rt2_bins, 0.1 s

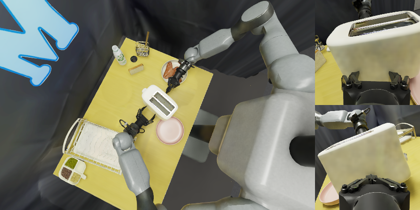R 395 -121 122, 17 96 -24, 91 -24 -35, 0. L 443 25 119, -17 -81 -56, -93 32 -17, 79. Camera 364 87 953, 6 -14 -99, -91 -41 0

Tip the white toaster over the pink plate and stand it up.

0 127 128 128 128 129 128 255 127 128 128 127 129 128 27
